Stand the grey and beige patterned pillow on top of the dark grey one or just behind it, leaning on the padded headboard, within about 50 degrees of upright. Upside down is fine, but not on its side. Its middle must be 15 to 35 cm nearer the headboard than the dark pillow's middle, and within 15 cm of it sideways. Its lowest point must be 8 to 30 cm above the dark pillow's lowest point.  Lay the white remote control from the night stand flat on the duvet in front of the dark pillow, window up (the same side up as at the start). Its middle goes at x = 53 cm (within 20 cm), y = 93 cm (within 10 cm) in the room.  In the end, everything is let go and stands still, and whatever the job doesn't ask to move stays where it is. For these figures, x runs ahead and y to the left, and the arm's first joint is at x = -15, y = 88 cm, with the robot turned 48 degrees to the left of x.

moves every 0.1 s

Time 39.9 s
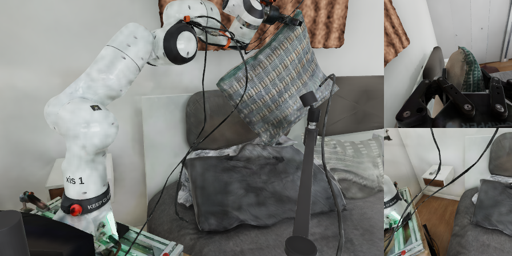C519 R612492568591521536532518407065e480512462

R495497505500498501490
R497498504
R499499502
hold
hold
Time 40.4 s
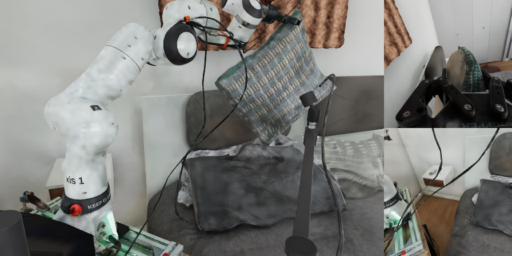C519 R611491569591521537534518408065e480512462

hold
hold
hold
R500500500
R501500499500501499490
R502501498500501498490
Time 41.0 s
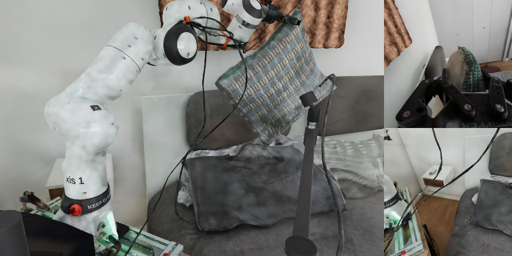C519 R611491569591521537533518407065e480512462

R502500498501501497490
R501501498501501497490
R501501498501501497490
R501500497500501497490
R501499498
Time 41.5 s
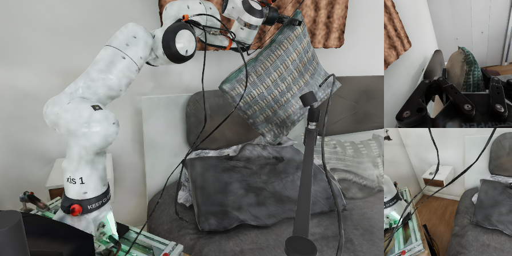C519 R612492568592516536533517407065e480512462

R501500498500501498490
R499502499
R499504500
R500504499
R500502498
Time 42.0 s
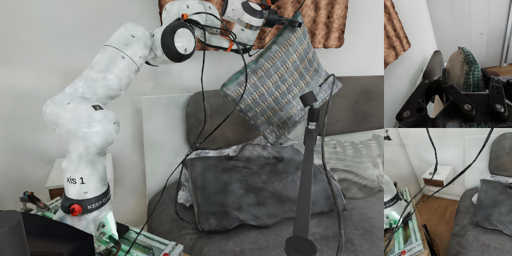C519 R612493568592515535533517407065e479511462

R499503499
R499505499
R500505499
R500507499
R500508499
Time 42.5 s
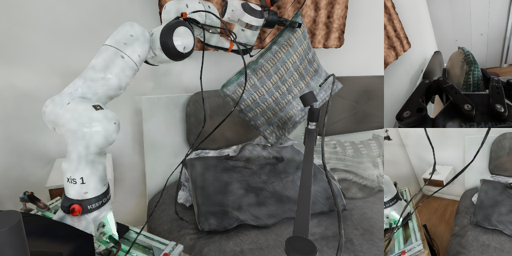C519 R612494568592514535533517407065e479511462

R500510499
R500500500500500500490
hold
hold
R501502499
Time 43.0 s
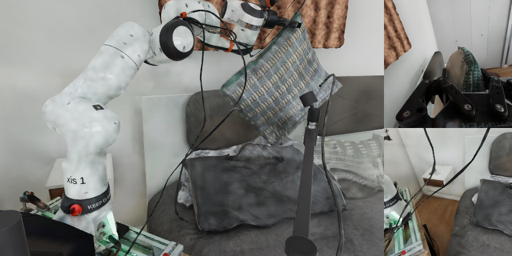C519 R612494568592514536533517407065e479510462

R501502499
R500502499
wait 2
R497502499
R493503499500500499490
R488503498500501497490
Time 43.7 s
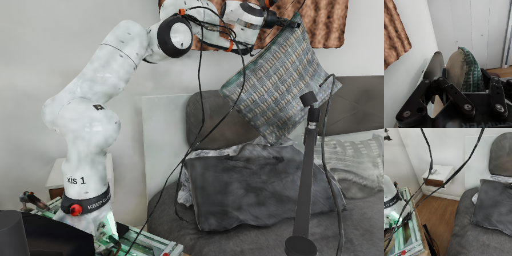C519 R610494568593512536534517407064e476508462

R485504497501501497490
R481505497500501497490
R478505498500501496490
R473506499500501495490
R470507499500501495490
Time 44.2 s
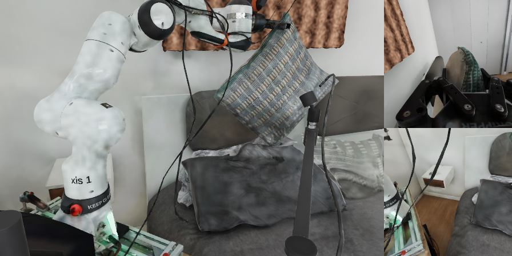C519 R599494568594504535534514407064e465498462

R469508500500501495490
R468508501499502494490
R467509503499502494490
R468510503499501494490
R469511503499501494490
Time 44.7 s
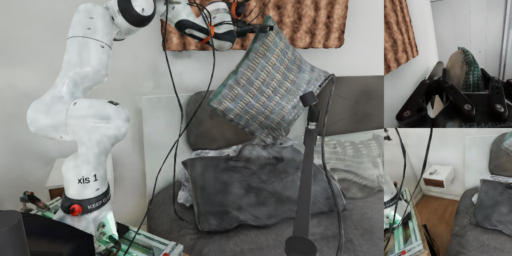C519 R583496569594495534534510407064e452490460

R470511503499501494490
R469512505499501494490
R470513505499501494490
R472513505499501495490
R474513505498500495490
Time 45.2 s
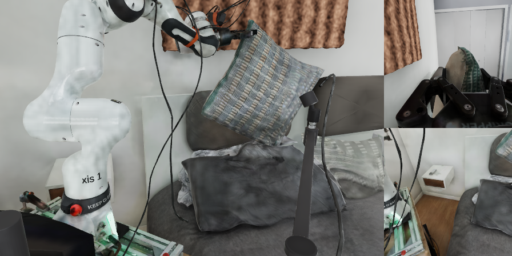C519 R566501573593484533534503406064e443486458

R484510503
R488509501499500498490
R489508502499501498490
R486510503499501497490
R489509501
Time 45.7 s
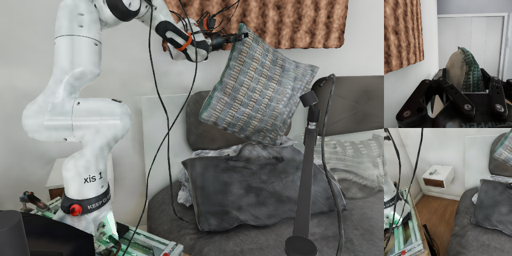C519 R558504575592479533534500406064e440485458

R494507500499500499490
R495506500
R494507500499500499490
R496505499
R497505499
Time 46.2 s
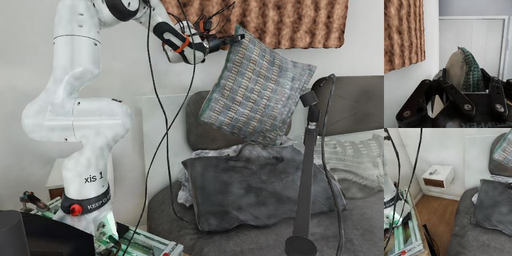C519 R555505576591478534534498406064e438485458

R497505499500500499490
R496506500
R497505499
R501503499
R502503499
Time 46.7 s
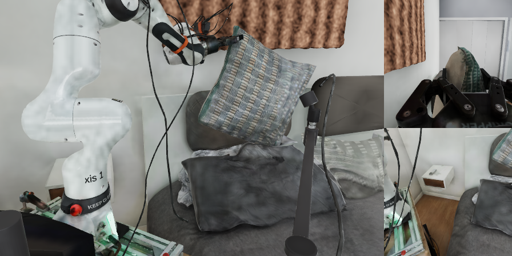C519 R553506576591477534534498406064e438485458

R502503499
R501503499
R501503499
R501503499
R501503499
R498504500500500500490
R494505501499500499490
R489508503499501498490
R486509503499501497490
R483511505499501496490
R480512506498500495490
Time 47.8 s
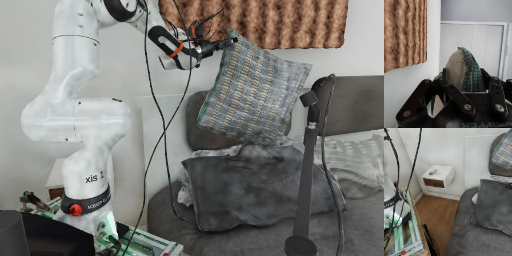C519 R546509579590473534534494406064e435486459

R476514507498500495490
R474515507498500494490
R473516507498500494490
R473516508498500493490
R473516507499500493490
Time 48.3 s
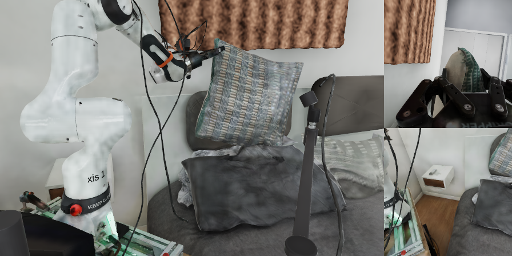C519 R533519582587465536533487407064e431488462

R472513509499499492490
R471514509499499492490
R472513508499499493490
R473514508499499493490
R475513508499499493490
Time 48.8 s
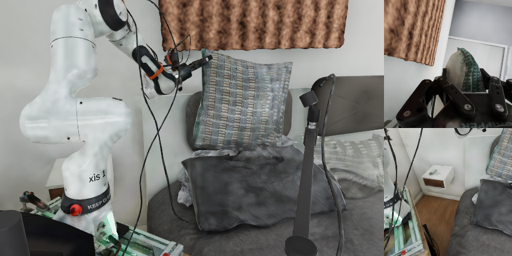C519 R519530586582457539533479408064e425493468

R484506505500500495490
R487504503500500496490
R488503503500500496490
R486506504499500496490
R491502503500500497490
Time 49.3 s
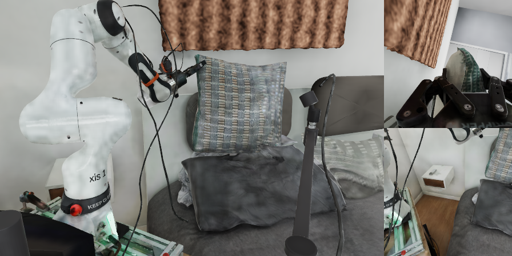C519 R512535588579453540532476408064e422496472

R494498501500500498490
R494499501
R491501502500500497490
R491501502500500497490
R494498501
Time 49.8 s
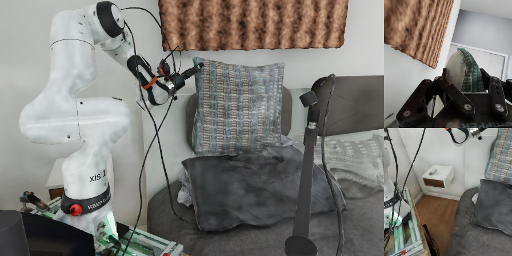C519 R510538588578452541532474409064e421498473

R496497501501500498490
R494498501
R493499501500500497490
R495498501
R497495501
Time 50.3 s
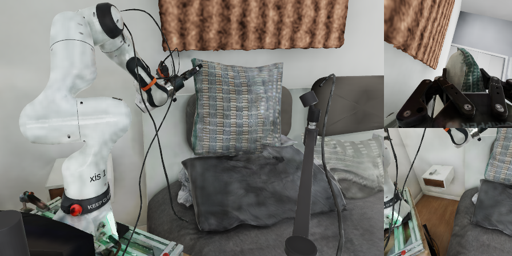C519 R509539588577451541532473409064e420499473

R498494501
R498494501
R498494501
R498494501
R498496501
R499498500
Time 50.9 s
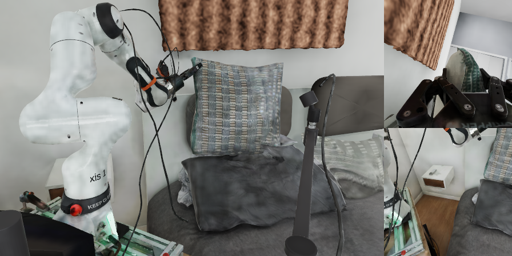C519 R508538588577450541531473409063e420499474

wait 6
R498502502
R496505504500500499490
R493509508500501498490
R492511510500502498490
R493510509500502498490
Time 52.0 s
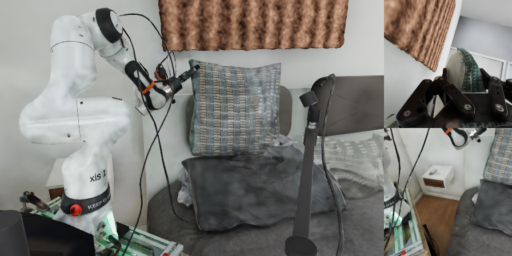C519 R505541591575448540529472409063e418502476

R495509507
R493509501500500498490
R490510498500500498490
R486512495500499497490
R485512494501498496490
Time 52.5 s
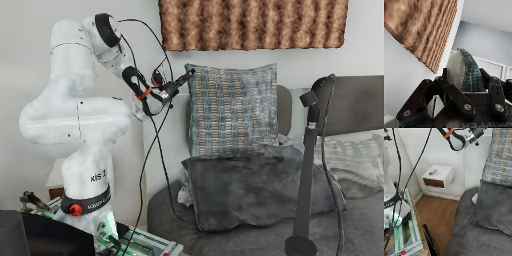C519 R500545591572444541528470409063e416506479

R486512493501498496490
R488512495500499496490
R491509497500499498490
R494506497500499498490
R495505497
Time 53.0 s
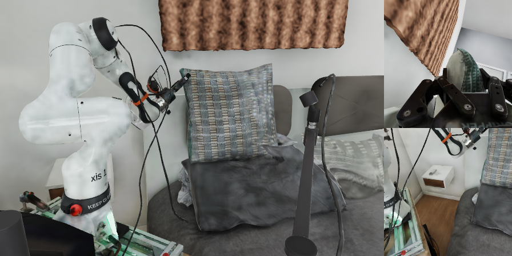C519 R494550589567440543529469410063e413509480

R495505497
R496505498500500499490
R496506497501499499490
R496506497501499498490
R497505498
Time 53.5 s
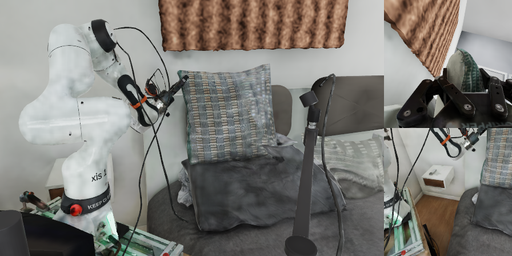C519 R492552588565437543529468410063e411511481

R500503499
R501502499
R501502499
R501502499
R501502500
R501502500
R501502500
R501502500
R501501500
R501501500
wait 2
R499502500
R496504499499500499490
R494505499
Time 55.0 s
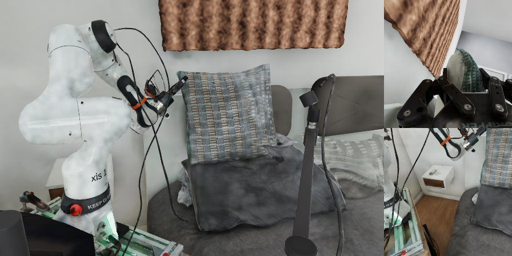C519 R491553587565437543529468410062e411511481

R493506499499499498490
R492507499498498498490
R492506499499498498490
R492505499
R494503500
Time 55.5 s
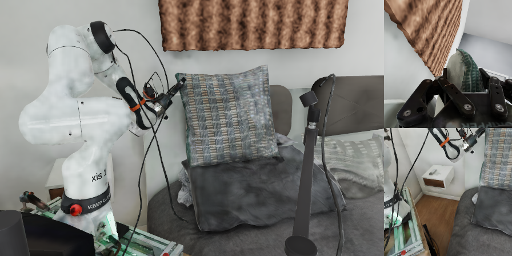C519 R489555587563437545530466411062e410512481

R496503500
R497502500
R497502500
R497502500
R497501500
R498501500
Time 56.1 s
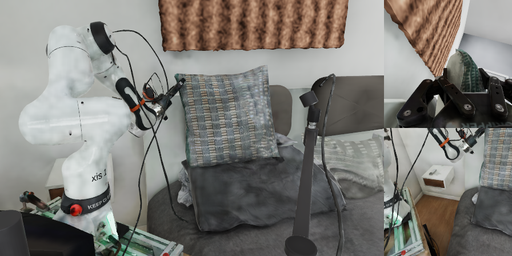C519 R488556587563437545530466411062e410512481

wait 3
R500499500
R501498500
R501497500
R502496500
R501497500
R501497500
R500497500
R500497500
R500497500
R500498500
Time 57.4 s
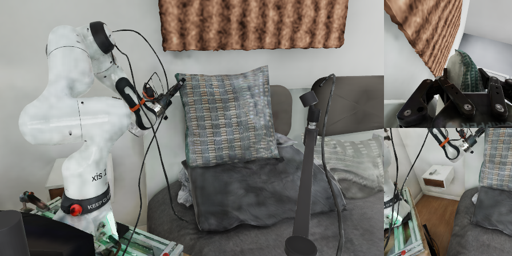C519 R488555587563437545530466411061e410512481

hold
hold
R500499500499500499490
R500499500498500499490
hold
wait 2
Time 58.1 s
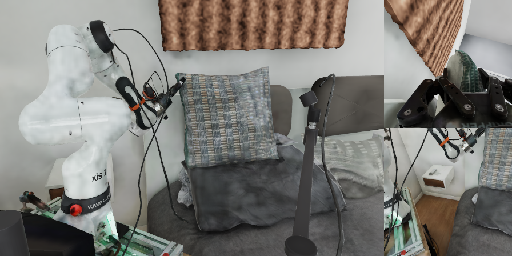C519 R488555587562437546530465411061e410511481

hold
hold
R500500501500499500528
R500500500500499500528
R500500500500500500528
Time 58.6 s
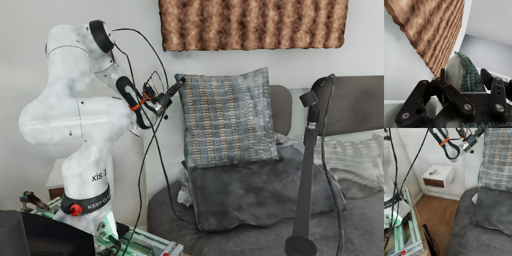C519 R488555587562437547530464412075e410511481

R501501499500501500519
R501501499500500500509
hold
hold
hold
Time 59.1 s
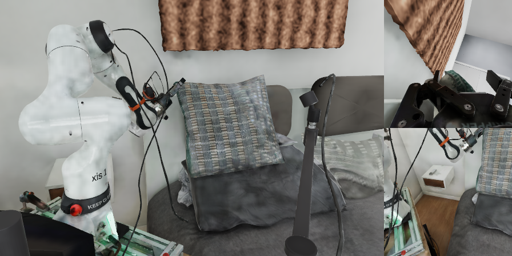C519 R488555587562437547530464412089e410511481

hold
hold
hold
hold
hold
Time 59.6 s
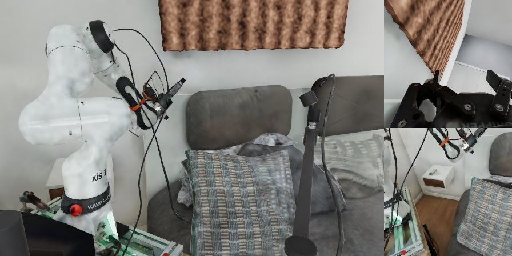C519 R488555587562437547530464412089e410511481

hold
hold
hold
hold
hold
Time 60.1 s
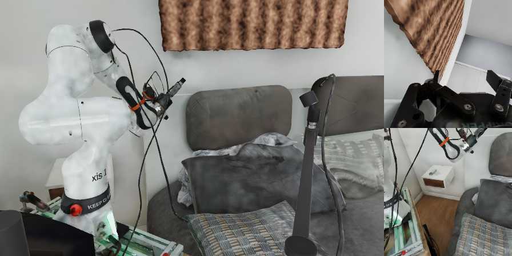C519 R488555587562437547530464412089e410511481

hold
hold
hold
R497503491499501500500
R494506481
R491513467497503501500
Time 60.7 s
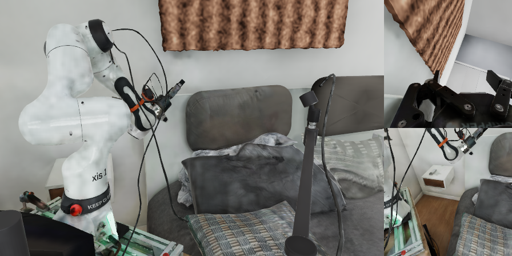C519 R487557582562437547529463412089e409510479

R490517461495504502500
R489525455491507503500
R490531451489509503500
R490537450487511504500
R492539450486512503500
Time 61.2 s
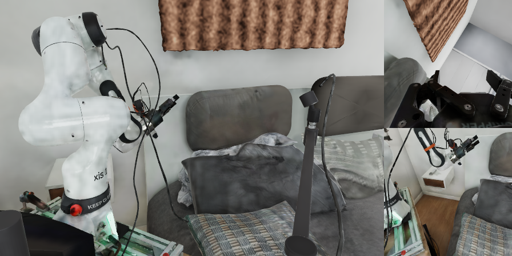C519 R483574558572450548518447418089e405504474

R494541452485512504500
R495542453484513504500
R496544454483514505500
R495544456483514505500
R497546456483514505500
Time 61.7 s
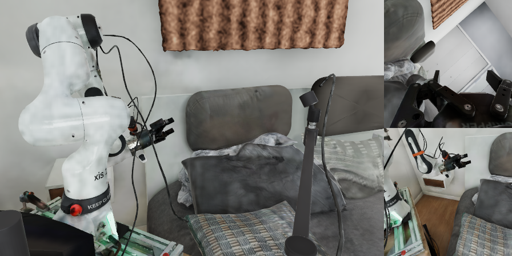C519 R481598534586471542505423436089e402505473

R499547457483514504500
R499549458483514504500
R499549459483514504500
R500550461483514504500
R501551462484514504500
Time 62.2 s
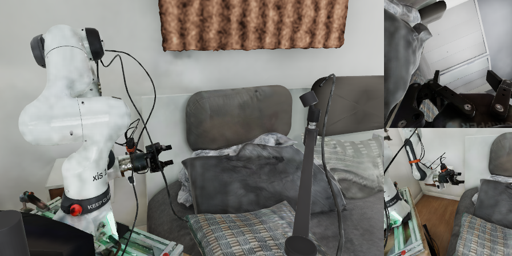C519 R482625512596489525499407464089e401515480

R502552463484513504500
R501552464485512504500
R502553465486511503500
R503554467487511503500
R504556469490509502500
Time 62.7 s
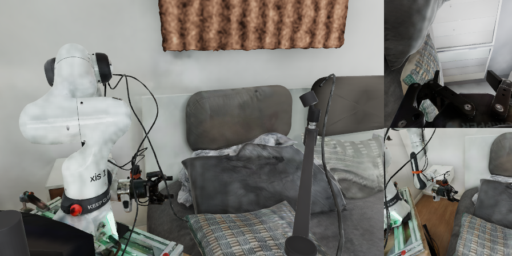C519 R484653493600499507500400491089e403535488

R504555471492507502500
R504554475496504500500
R504551480
R504544487
R504537490
